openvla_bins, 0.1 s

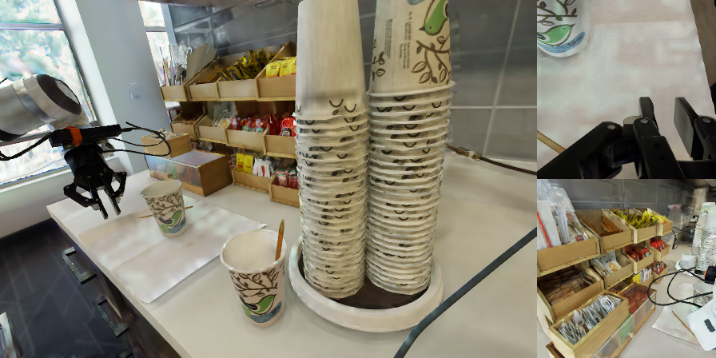R -370 75 614, 51 84 -17, -69 29 -66, 23. Camera 329, -12 -92 -39

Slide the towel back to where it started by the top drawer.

130 121 127 130 123 127 182
